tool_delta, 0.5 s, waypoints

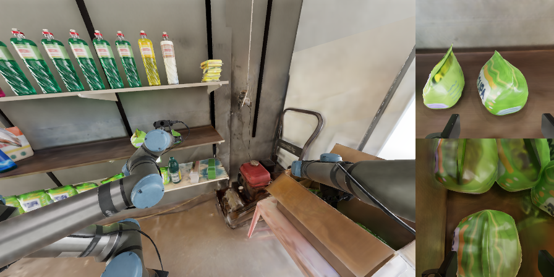R 619 672 400, 11 96 -28, -94 0 -35, 87. L -240 293 624, -18 41 90, 98 0 20, 87. Camera 761, -3 43 90, 100 7 0

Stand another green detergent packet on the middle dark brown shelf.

R492499534499500499501 L500500500500500500501
